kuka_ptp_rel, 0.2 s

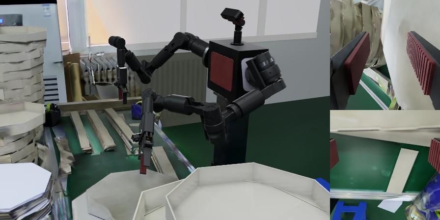R joints -69 61 125 -111 45 142 15, 444 -427 188, 0 2 -100, 2 -100 -2, 86. L joints 22 59 -26 -78 -26 125 -48, 602 546 275, 30 83 -47, 12 -52 -85, 40. Camera 938 1678 920, -32 -88 -34, -94 34 0

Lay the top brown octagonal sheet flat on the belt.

L: PTP_REL {A1 5.83, A2 5.81, A3 8.93, A4 -5.13, A5 11.00, A6 5.95, A7 1.12}
L: GRIP(41.6)
